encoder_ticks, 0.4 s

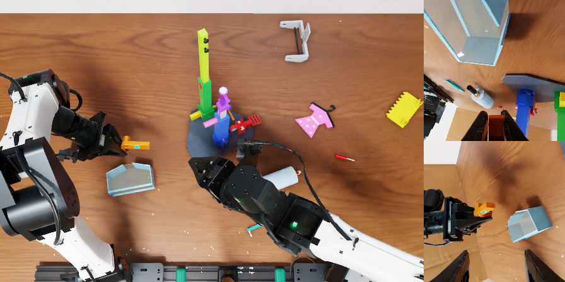R joints 59 70 39 1 5 90, 220 64 203, 54 69 -49, -27 -41 -87, 39. L joints 18 111 80 -84 33 -71, 284 249 119, -16 -62 -77, 97 3 -23, 10. Camera 29 36 909, 33 0 -94, 0 -100 0
2721,2841,2492,2063,2102,3074,39,2249,3313,2956,1094,2423,1237,10

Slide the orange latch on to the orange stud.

2721,2841,2492,2064,2102,3074,39,2206,3256,2834,1120,2615,1207,0
